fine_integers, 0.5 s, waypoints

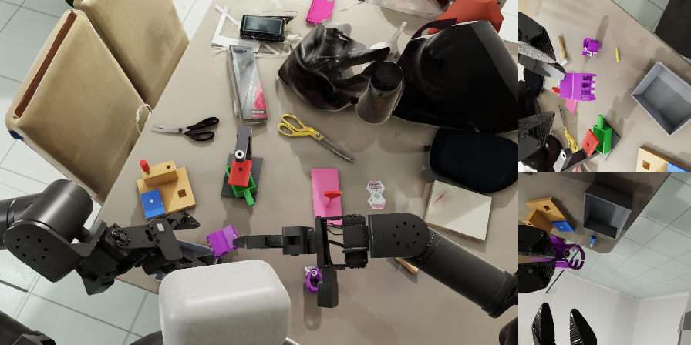R 292 2 241, 3 90 -43, -26 42 87, 4. L 276 68 294, 34 -48 -80, 86 51 6, 64. Camera 32 -48 1164, 42 2 -91, 7 -100 1
29207,190,24051,-3144,25032,15772,353,27580,6801,29399,12799,21953,-3467,6431

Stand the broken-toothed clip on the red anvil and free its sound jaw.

29207,-1230,24045,-3121,25035,15762,0,27566,6768,29425,12776,21952,-3509,6514
